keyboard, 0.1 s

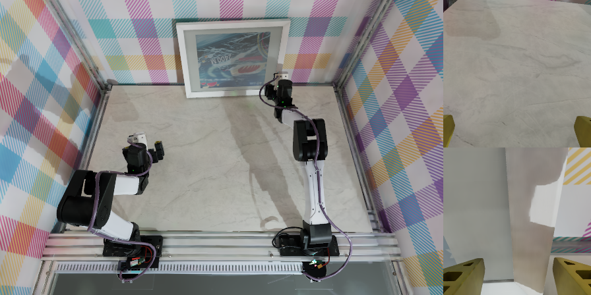R 245 895 849, -2 33 94, 100 1 1, 51. L -318 885 517, -18 46 87, 98 1 20, 93. Camera 951, -1 87 50, 100 1 0

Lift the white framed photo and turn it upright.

R> x23
